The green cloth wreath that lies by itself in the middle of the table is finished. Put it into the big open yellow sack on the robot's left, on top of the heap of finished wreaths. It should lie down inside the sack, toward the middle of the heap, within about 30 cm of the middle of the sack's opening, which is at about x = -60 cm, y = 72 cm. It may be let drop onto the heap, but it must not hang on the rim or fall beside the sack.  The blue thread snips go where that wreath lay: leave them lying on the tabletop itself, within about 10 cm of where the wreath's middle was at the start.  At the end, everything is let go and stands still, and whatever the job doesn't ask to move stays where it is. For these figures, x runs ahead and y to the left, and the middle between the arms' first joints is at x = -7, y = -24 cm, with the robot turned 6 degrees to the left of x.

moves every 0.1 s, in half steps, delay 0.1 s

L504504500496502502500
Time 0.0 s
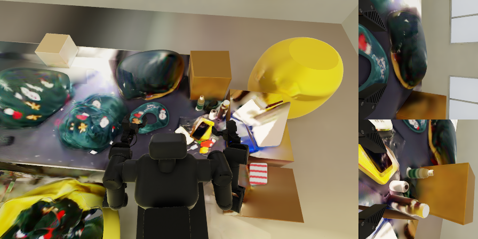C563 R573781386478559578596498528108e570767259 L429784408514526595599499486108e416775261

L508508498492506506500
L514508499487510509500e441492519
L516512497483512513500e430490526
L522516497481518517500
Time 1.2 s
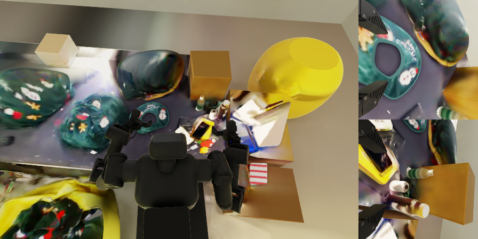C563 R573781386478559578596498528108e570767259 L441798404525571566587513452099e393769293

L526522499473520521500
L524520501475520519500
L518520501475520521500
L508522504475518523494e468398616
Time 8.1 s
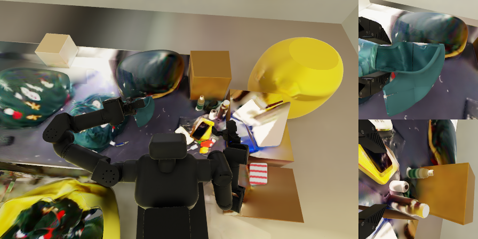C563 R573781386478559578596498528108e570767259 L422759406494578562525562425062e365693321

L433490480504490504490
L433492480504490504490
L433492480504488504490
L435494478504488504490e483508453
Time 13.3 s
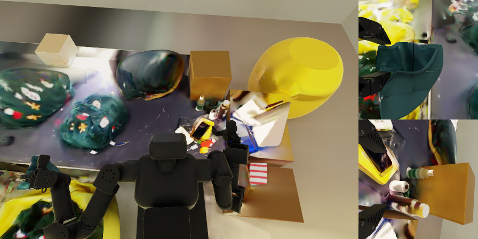C563 R573781386478559578596498528108e570767259 L286776286426567503567574503061e391730226

L480516435504486500490e517502491
L480516433502486500490e515500491
L480512431502486502490
L482514431502486502490
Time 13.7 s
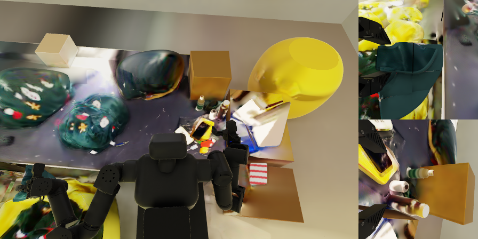C563 R573781386478559578596498528108e570767259 L283780273426567496566574510061e394731224

L484516433504486502490
L484518433504486502490
L486520431504486500490e512500495
L486518433504486500490e508498494
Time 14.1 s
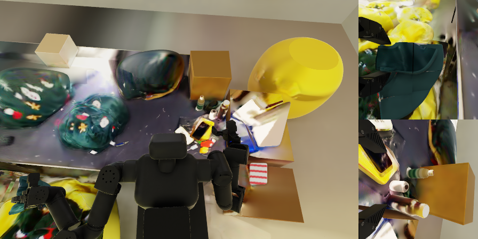C563 R573781386478559578596498528108e570767259 L280785259426567490565574517061e398734223

L486514427502486502490
L486518429502486502490
L486520431504486502490
L486520433504486502490
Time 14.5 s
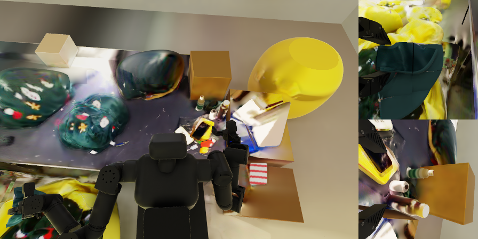C563 R573781386478559578596498528108e570767259 L277789245427567484563574524061e400734223

L488520431504486500490
L488518433504486500490e498496500
L486518429502486502490e496494500
L484516431500488502490
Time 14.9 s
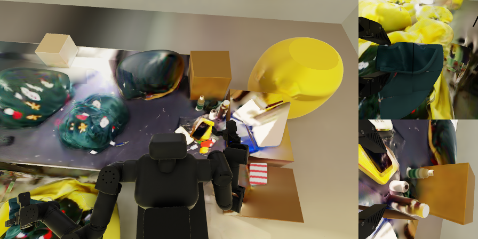C563 R573781386478559578596498528108e570767259 L275794231429567478560574531061e400735223

L486518435502488502490
L484518435504486502490
L486518435504486502490
L484518435504486502490
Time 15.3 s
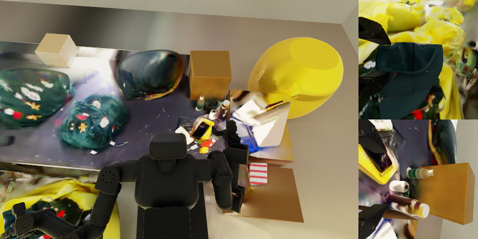C563 R573781386478559578596498528108e570767259 L273799216431567472557574537061e399736224

L486520435504486502490
L485516441504488502490
L490510463504492500490e484494507
L490506469502494502490e484492505
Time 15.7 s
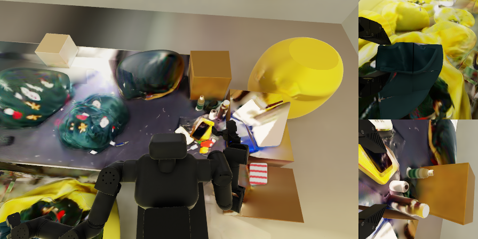C563 R573781386478559578596498528108e570767259 L271803203434567467553573544061e395737226

L490504471500494502490
L494510470502494500490
L491506479502496500490
L493504484
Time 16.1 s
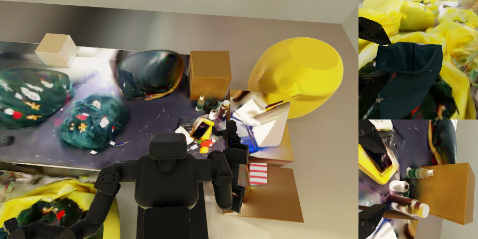C563 R573781386478559578596498528108e570767259 L270805197435567465551573545061e393736228

L493502490502496502490
L495502490
L492502492
L493502490502496502490
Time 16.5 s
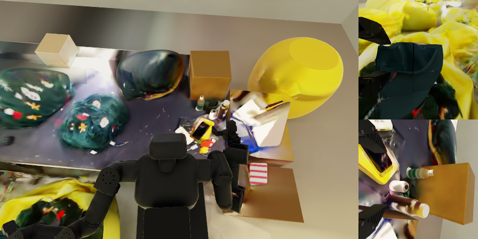C563 R573781386478559578596498528108e570767259 L269806194436567464550573546061e391736229

L492500492
L494498500
L496498502
L496498506
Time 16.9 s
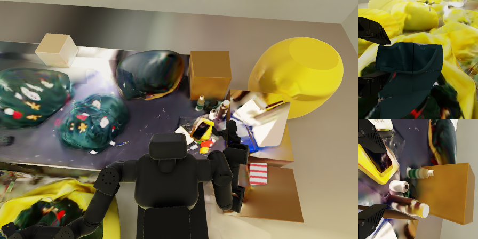C563 R573781386478559578596498528108e570767259 L269807192436567463550573547061e390736230

L496498506
L496496506
L496496506
L496498504
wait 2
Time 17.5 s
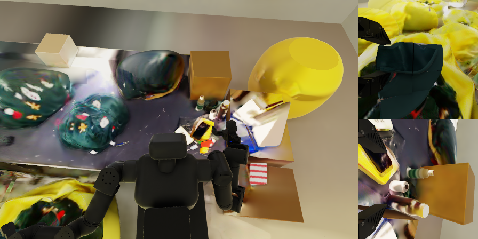C563 R573781386478559578596498528108e570767259 L268806193436567463549573547061e390736230

hold
L500500502502500500536
L500500500502500500536
L500500498500500500533
L502500498500500500516
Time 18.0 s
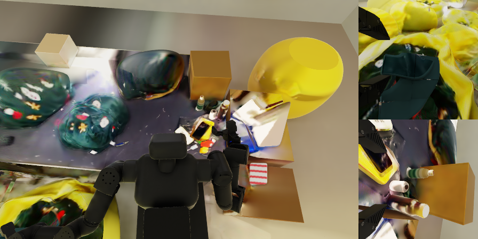C563 R573781386478559578596498528108e570767259 L268806193435567463549573548087e390736230

hold
hold
hold
hold
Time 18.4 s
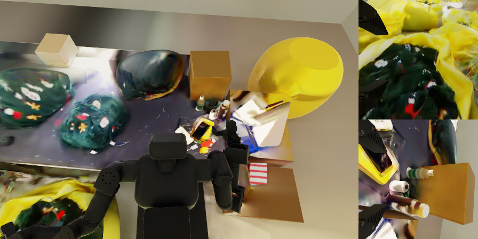C563 R573781386478559578596498528108e570767259 L268806193435567464549573548097e390736230

L508484502500500498500
L514466507502500496500
L517440513502500496500
L523428515502500494500
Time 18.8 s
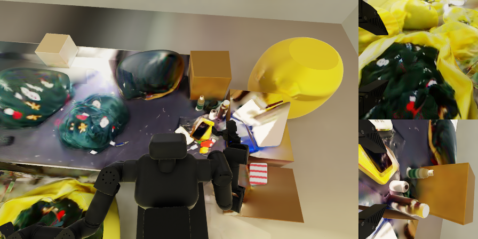C563 R573781386478559578596498528108e570767259 L271802194437569464550571549097e392734227

L525414521504502492500
L529408522504502492500
L513440511
L502478502
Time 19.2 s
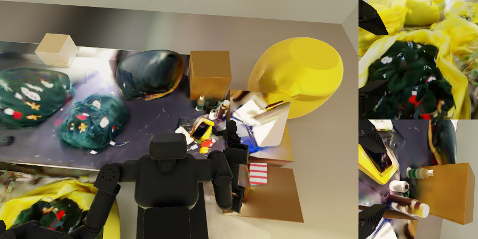C563 R573781386478559578596498528108e570767259 L276787197441573466554567551097e397726221

hold
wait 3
L505500520500504500500
L510500539500508498500
L513498559500512496500
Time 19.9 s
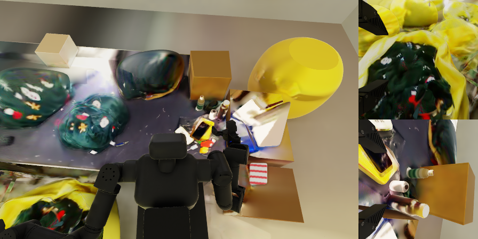C563 R573781386478559578596498528108e570767259 L277785200440573467555567550097e398725220

L514498569498514496500
L511498557498512496500
L513500557500512496492
L517498563500512496492
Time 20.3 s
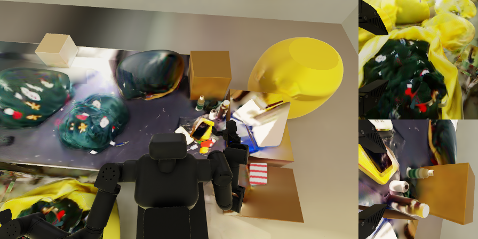C563 R573781386478559578596498528108e570767259 L279785212440575472561565545096e399724219

L516498571500514494494
L516498571498514494494e496480496
L516498571498514496500
L514496575498516496500
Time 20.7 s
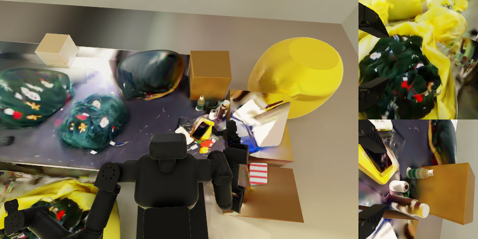C563 R573781386478559578596498528108e570767259 L283784225441577478567563539088e400722218

L514498575500514496495
L514498577500514496500
L516498575500514496500
L516498573500516496495e484480503
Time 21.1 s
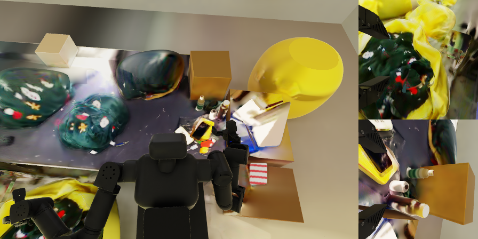C563 R573781386478559578596498528108e570767259 L286784239441579483572561533084e398720218

L516498575498516494500e480478505
L514496571498514496500
L516496575498516496495
L518498573498516494500
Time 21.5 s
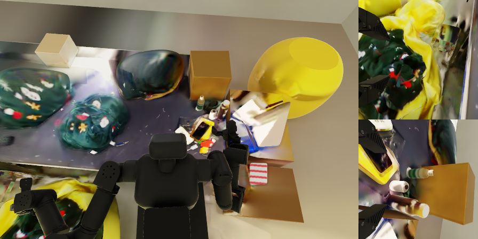C563 R573781386478559578596498528108e570767259 L290783254442581489577558525079e395717219

L518498573500516496500
L520500571500514496495
L524500571498516494500e475482513
L524498573498518494500e473478513
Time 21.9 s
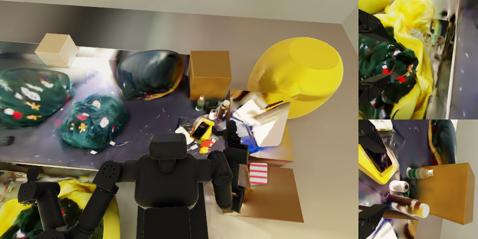C563 R573781386478559578596498528108e570767259 L294783268445583495582555517075e391716221

L524496565496516496495
L528498568496518496500
L530498570498518494500
L532500566498518494500
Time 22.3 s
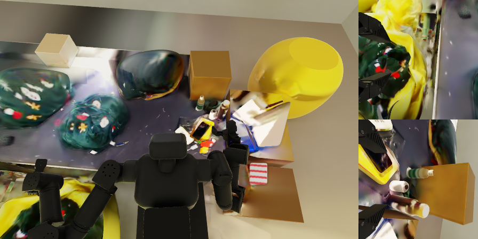C563 R573781386478559578596498528108e570767259 L299783282448585500585552506070e387712224

L532498566496520494500
L535500564496520494500
L537500562496520494493
L543500562496520494493
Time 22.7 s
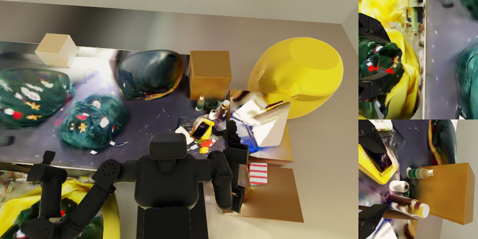C563 R573781386478559578596498528108e570767259 L307783294452588505588548493069e382710227

L541500560496520494495
L543502558496522494495
L545502559496522494500e475474523
L547502559494522494500e475474527
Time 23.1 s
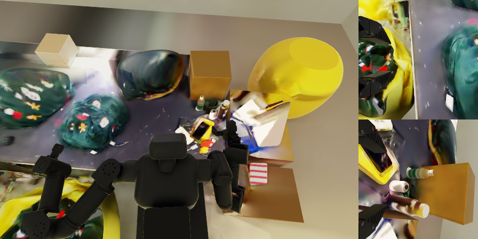C563 R573781386478559578596498528108e570767259 L317784307459591509588542478061e378707231

L547500555494524496500
L551502553494524494500
L549502551494522494500
L551502551494522494494
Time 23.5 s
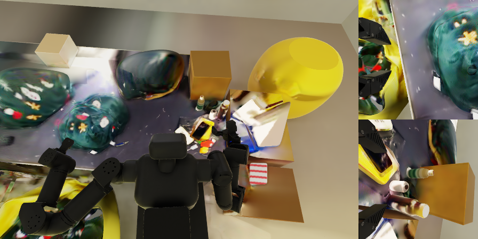C563 R573781386478559578596498528108e570767259 L326784317464593511585537464060e373703236

L555504549494524494494
L554504547494524494495
L556504547494524494495
L557504547494524494500
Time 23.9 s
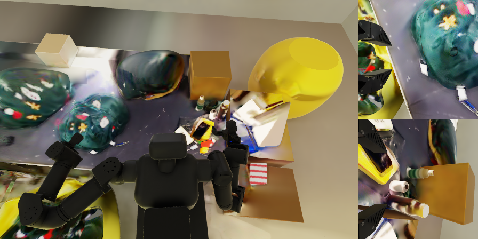C563 R573781386478559578596498528108e570767259 L338785327472595512580530447054e368701243

L558504545494524494500
L556504543494524494500e476486543
L558504545494524492500e475486547
L556504543494524494500
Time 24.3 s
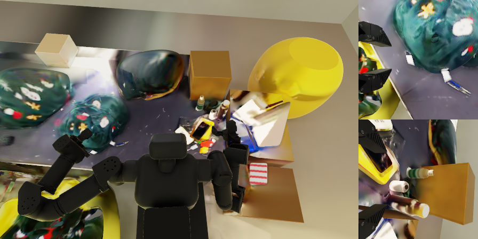C563 R573781386478559578596498528108e570767259 L349786334479597512572524435052e364700250

L558506543494524494495
L560506545492524494495
L558504545494524494500
L554508543494524494500
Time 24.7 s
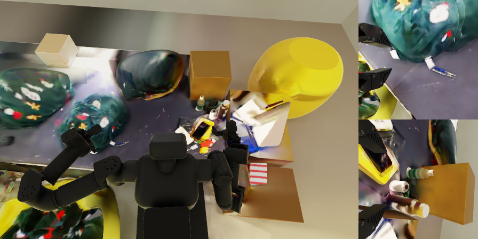C563 R573781386478559578596498528108e570767259 L361787343486598510561517423048e360700260

L556512541494522494500
L556514541494522494500
L554524537494520494500
L552534533494520494500
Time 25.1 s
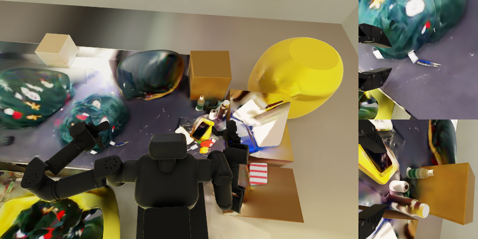C563 R573781386478559578596498528108e570767259 L373790351493599508549510413047e356702271

L553538527494518494500
L547546521494516496500
L545554517494514498500
L541552512494512498500
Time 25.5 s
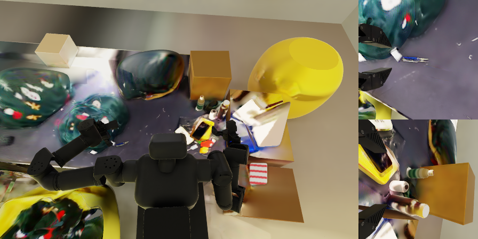C563 R573781386478559578596498528108e570767259 L385800356497600504537505407047e355706283

L526534507496508498500
L518528505496506498500
L518528505
L522528505498506498500
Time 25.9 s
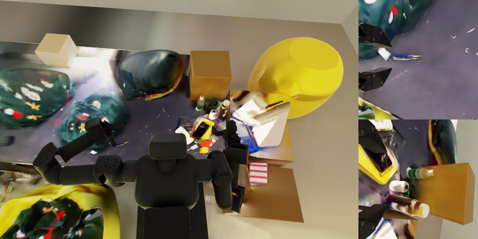C563 R573781386478559578596498528108e570767259 L389805358499600502533503406047e355709290

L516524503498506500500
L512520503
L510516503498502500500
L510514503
